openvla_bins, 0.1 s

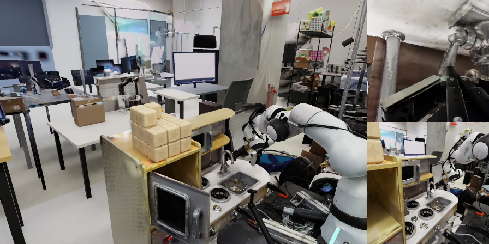R 300 259 1605, -72 48 50, -40 31 -86, 0. Camera 863, 0 -95 -33

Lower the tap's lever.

127 129 130 127 128 126 0
